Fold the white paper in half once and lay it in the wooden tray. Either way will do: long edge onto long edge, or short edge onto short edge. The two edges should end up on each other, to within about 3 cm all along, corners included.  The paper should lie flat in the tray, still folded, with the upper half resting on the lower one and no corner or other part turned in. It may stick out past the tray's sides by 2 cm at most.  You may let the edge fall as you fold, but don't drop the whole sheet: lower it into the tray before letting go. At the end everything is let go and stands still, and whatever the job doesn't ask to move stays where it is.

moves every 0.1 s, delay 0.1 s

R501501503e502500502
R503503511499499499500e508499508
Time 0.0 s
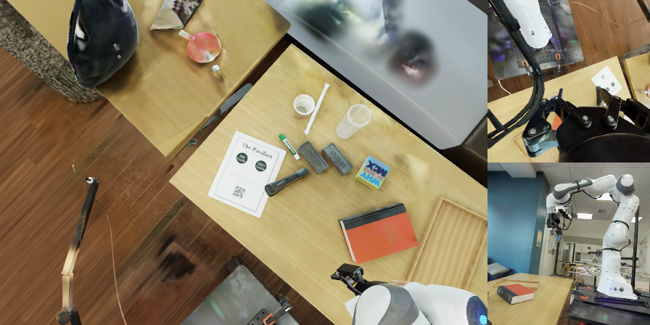C579 R559737215460592498453481586088e507644131

R506507525499497497500e516498517
R508512542498495495500e526498530
R510517560497493494500e536499545
R510524577496491492500e542503560
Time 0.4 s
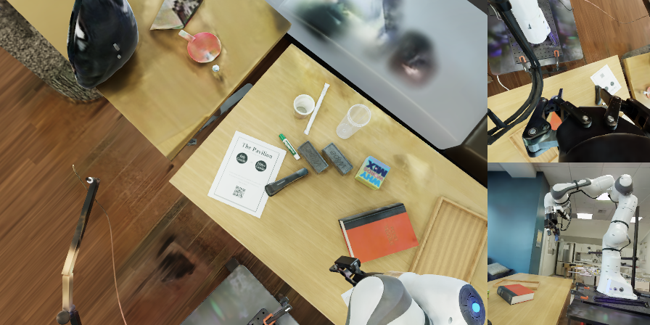C579 R559739221463593498449482584088e510644134

R506533593496490491500e545508576
R498544606496488490500e543516589
R486554616497487490500e538526599
R473565622498486489500e529537606
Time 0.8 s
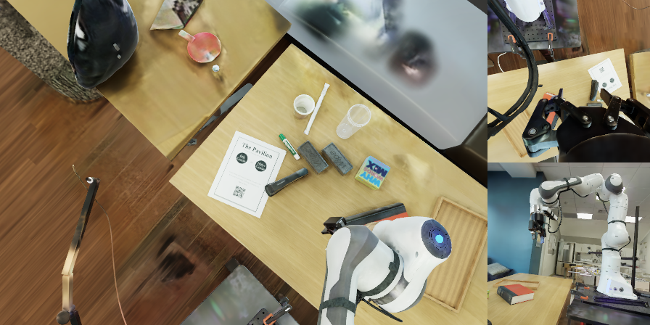C579 R557749247473596493438488578088e520646151

R481549589498491492500e518531581
R472556588498491492500e508540582
R461563591500489491500e498549583
R441576600503487490500e487561588
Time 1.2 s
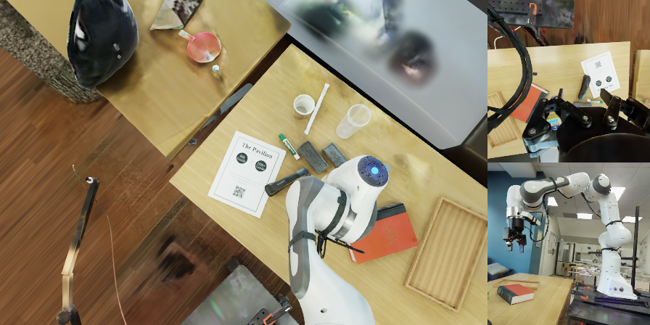C579 R546767275482598490428494569088e525655176

R452560576502490492500e488550568
R440570572502490492500e480558566
R433575569503489492500e473565562
R419583568505488493500e464574560
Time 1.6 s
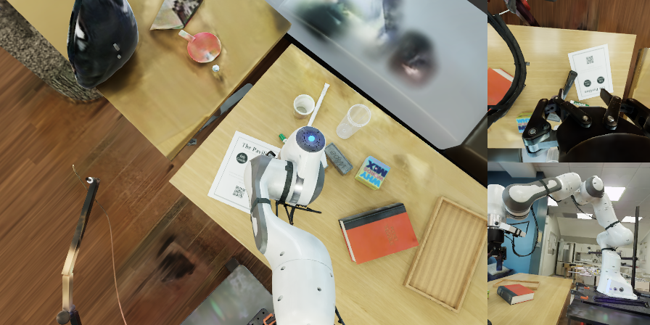C579 R526788297490599491419497559088e520669195

R438564551504491494500e472559544
R435567543504491495500e469562539
R437565537505491495500e468562532
R434564533506491496500e466563527
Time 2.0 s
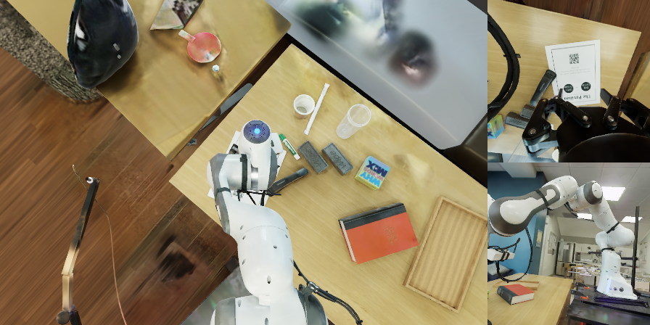C579 R502810309496600494413499548088e510685208

R435562526505492496500e467561522
R447552520505494496500e472553516
R466535517504496497500e481540511
R486517516503498498500e491526506
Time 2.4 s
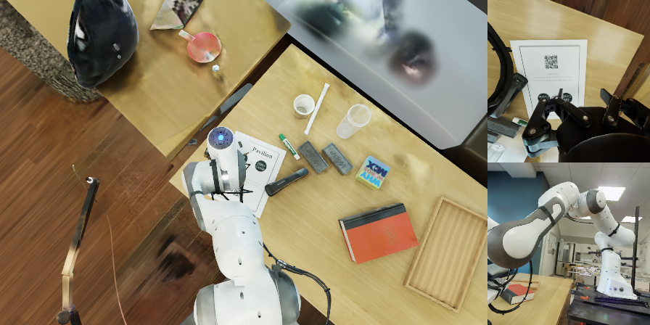C579 R481828313499600498408500540088e501699214

R500504515
R506498514
R506497511
R505498509
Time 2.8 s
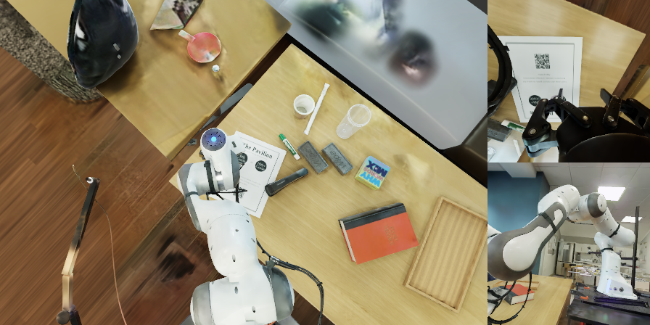C579 R478831315499600500408499539088e499704215

R504499507
R504500505
R503501502
R502501500
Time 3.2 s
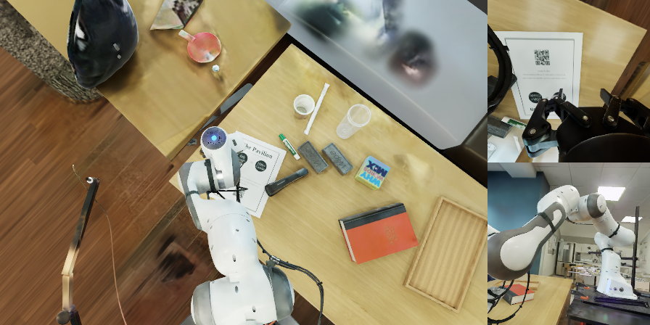C579 R479831317500600501408499539088e499704215

hold
hold
R500499499
R499499499
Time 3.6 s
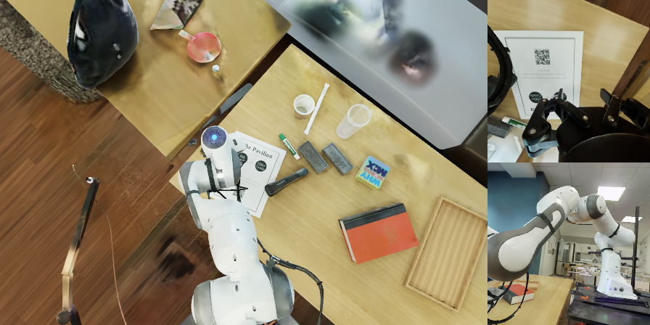C579 R480831317500600500408500539088e499705216

hold
hold
hold
R499504500500500500484
